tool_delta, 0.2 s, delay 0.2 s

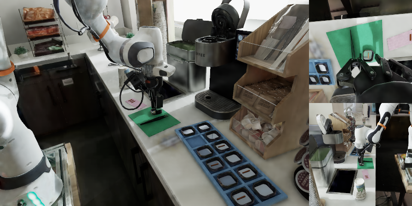R -35 447 745, -1 100 -1, -31 1 95, 56. Camera 468, -4 49 87, 100 9 0

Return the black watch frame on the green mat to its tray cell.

R498499501499499500500
